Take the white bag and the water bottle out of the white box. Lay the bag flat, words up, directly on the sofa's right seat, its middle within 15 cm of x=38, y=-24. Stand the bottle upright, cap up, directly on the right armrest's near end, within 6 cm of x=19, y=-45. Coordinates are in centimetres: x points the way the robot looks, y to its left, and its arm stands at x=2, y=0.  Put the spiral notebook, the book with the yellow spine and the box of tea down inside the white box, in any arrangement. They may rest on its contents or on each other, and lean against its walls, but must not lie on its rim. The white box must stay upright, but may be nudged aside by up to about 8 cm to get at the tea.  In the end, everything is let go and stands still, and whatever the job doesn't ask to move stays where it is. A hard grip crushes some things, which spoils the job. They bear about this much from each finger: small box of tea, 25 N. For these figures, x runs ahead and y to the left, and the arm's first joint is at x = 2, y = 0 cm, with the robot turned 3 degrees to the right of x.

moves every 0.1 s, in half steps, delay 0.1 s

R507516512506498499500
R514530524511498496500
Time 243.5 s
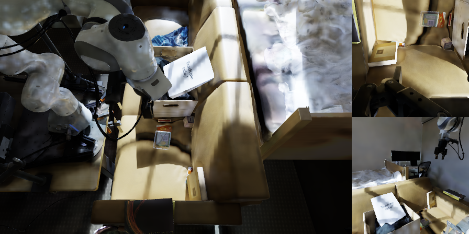C563 R478667348504600507501493600088e360601377

R533562550524494490500
R546586568535490484500
R558610584544488480495
R562624591549486480495
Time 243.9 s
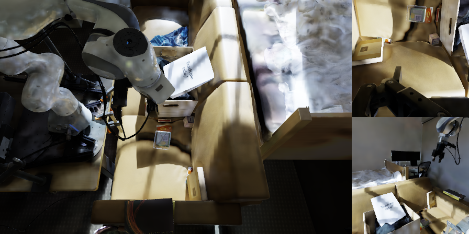C563 R484678358510597523497477597087e363600376

R565630596550486479494
R566630595550486479500
R568628594549488477500
R570628593549488477500
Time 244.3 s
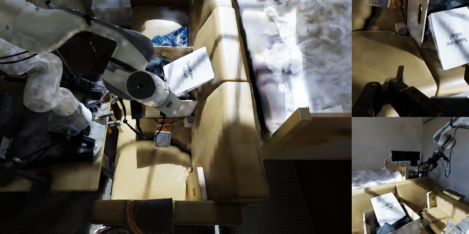C563 R492695372516587547488454588081e372600375

R571628591548488476495
R574630589547488477495
R576632588547486477494
R578630591547486477500
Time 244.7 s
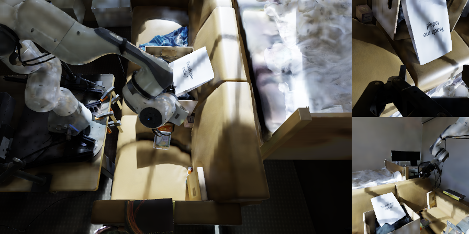C563 R501716390522565572476432569076e395605377

R585628591548484476500
R588630592549484477500
R588630592549484477500
R588632592549486477500
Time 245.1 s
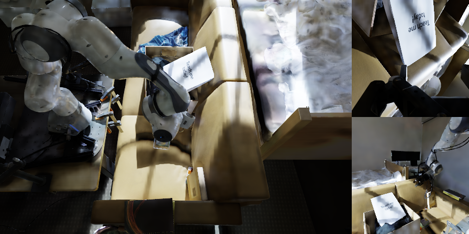C563 R510735405522543588465420548074e420619379

R583620588543488479494
R576608585535490481494
R571594583527492484495
R568580583522494487500
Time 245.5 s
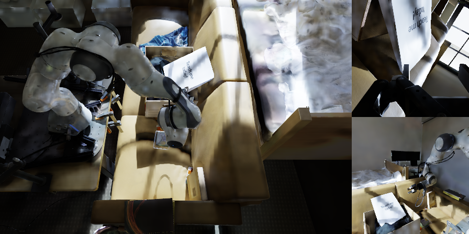C563 R517752418520526594458415533068e437637378

R564570583515496491500
R559566583509498492500
R551556570506500494500
R544550558
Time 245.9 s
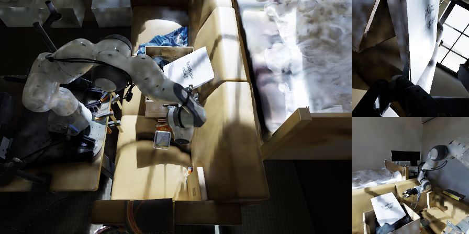C563 R525764432519518597455414525068e445652380

R533532536
R526518517
R521506504
R518502499
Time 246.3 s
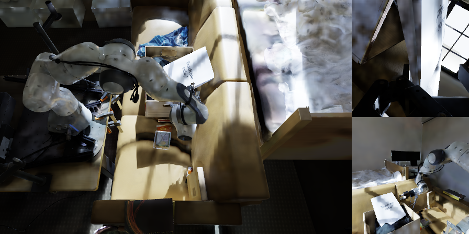C563 R527768437519517597454415524068e447658382

R515500498
R513500499
R509500499
R505502501
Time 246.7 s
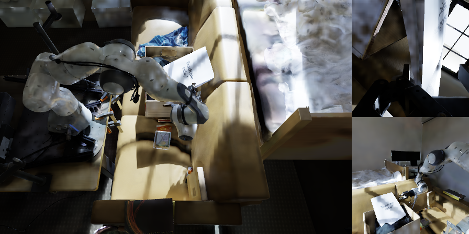C563 R528768436519518597453415525068e448658382

hold
hold
hold
hold
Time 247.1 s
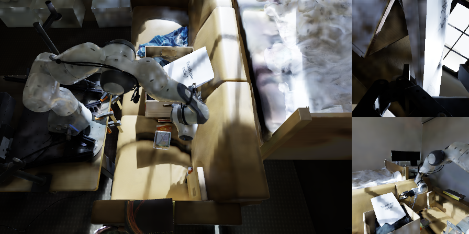C563 R529768437520517596453415525068e448659382

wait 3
R504502514
R507504531
R510508552
R512514567
R513518576
R514520578
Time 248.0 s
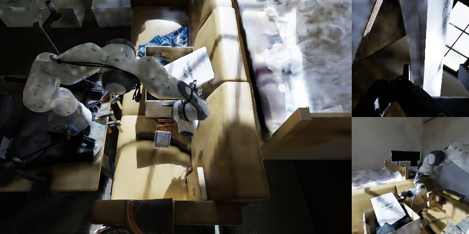C563 R531769444521517596453415525068e448660384

R512518570
R513516560
R508512537
R507510519
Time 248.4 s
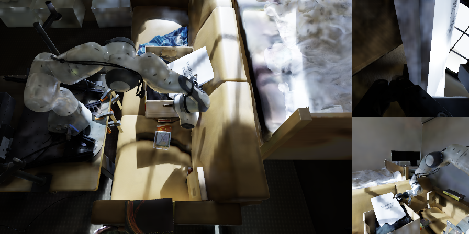C563 R532771454520517596452416525068e448662388

R505506504499500503460
R504504500499500503460
R502504499499500503460
R500502500499498503460
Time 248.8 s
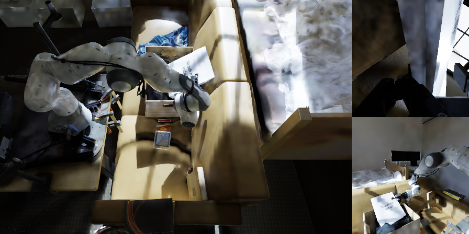C563 R533772456520517596452416525048e449663389

R500502500499498503460
R500502500499498503462
R497502499498498501470
R497504499498498501475
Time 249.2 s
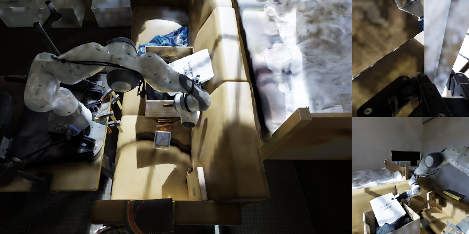C563 R533771456520517596453415524024e449664389

R497504499497498499477
R497504499497498499477
R497504499497498499478
R497504499
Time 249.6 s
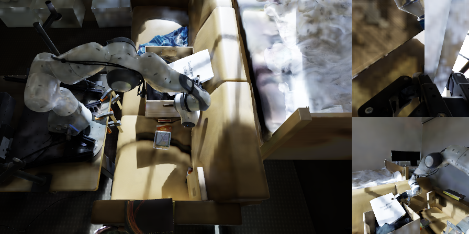C563 R533771456520517597453415525023e449664389

R497504499
R497504499
R496504498
R496504498
R496504498
R496504498
R497504499
R497504499
R497504499
R499504498
R499504498
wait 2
R493482497
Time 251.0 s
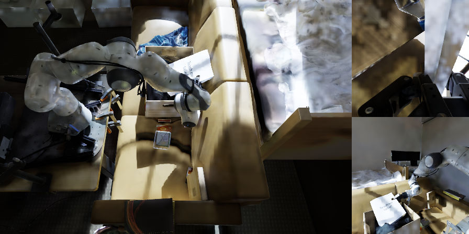C563 R533771456519517597453415525023e448663389

R486462497
R475422494
R465384493
R456352489
R448330487501500502480
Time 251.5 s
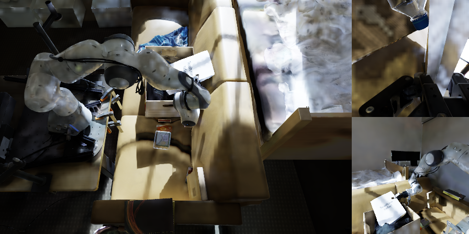C563 R531764455518519597452416525019e446655389

R436326475500494507482
R425330464500490512483
R409342438495478519484
R397350417496468524484
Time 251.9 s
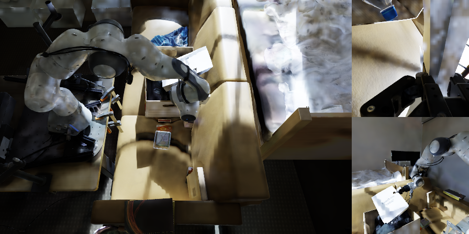C563 R524746449511525596452416527016e439639387

R388368395493456532490
R384382381491448536490
R383400372489442539490
R389410373487438540490
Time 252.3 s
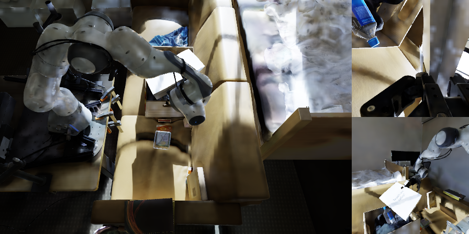C563 R507732430481533592458412523016e433630382

R397426375485432537490
R404438375483428534490
R416460383483422526490
R423480387485418521490
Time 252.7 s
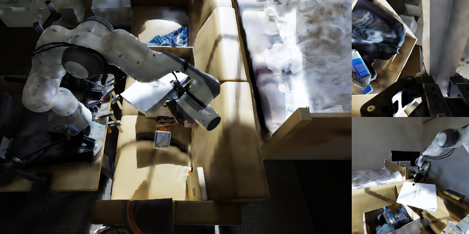C563 R490725407444539573464409521016e434632377

R433500396490414511490
R441512402495412503490
R449522414499412498490
R452526424501412495490
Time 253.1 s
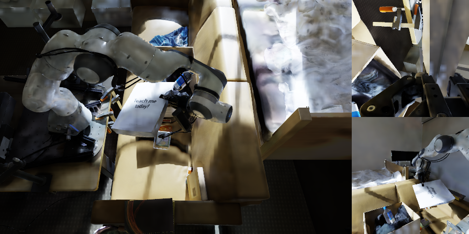C563 R479729388418544537458410513016e438637379

R454532432505412490490
R458538437508412486490
R453548442511414484490
R443550443511414484490
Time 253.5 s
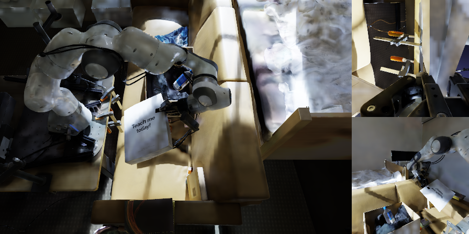C563 R476739375414550494450414494016e438638386

R432552441513416483490
R422554440516416484490
R411564437519416484490
R403576435520416486490
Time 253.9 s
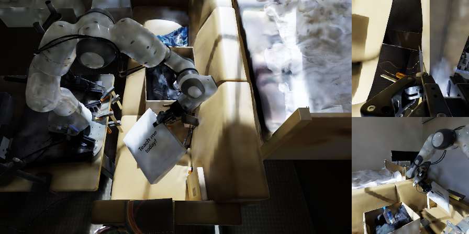C563 R472753362431559458451419468016e433631390

R395590434521420492490
R392602436523424496490
R394612440524436502490
R396620439526446505490
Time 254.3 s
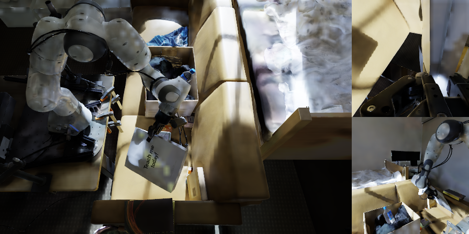C563 R462771350457565438466424444016e429626390

R408614443523458507490
R421612447520466507490
R441602456515478505490
R455594464509488504490
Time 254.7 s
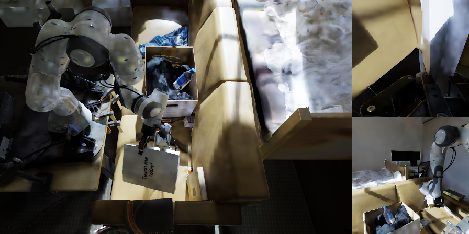C563 R452787341469570436482429431016e432630387

R470578474505496501490
R484568477
R495544487
R497524495499506498490
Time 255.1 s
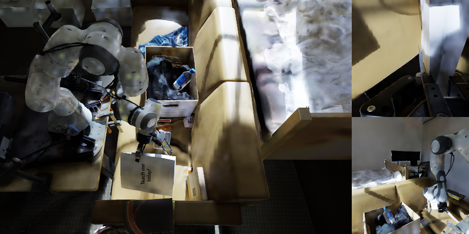C563 R447798335471572436488431428016e439638386

R498510501501508497490
R499502505501508497490
R494498506501508497490
R492498507501508497490
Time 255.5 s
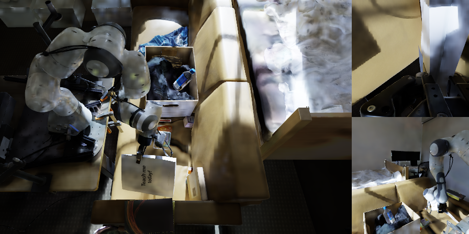C563 R448801334471571436488431428016e440641386

R491498508501506497490
R492498510
R493496509
R494496506
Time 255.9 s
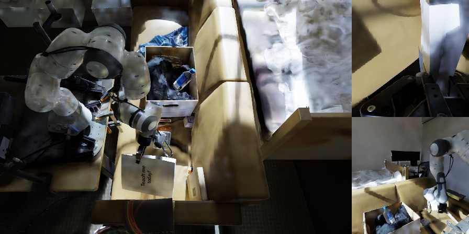C563 R448801335471572437485432429016e440641385

R495494503
R496492500
R497492499
R500492500
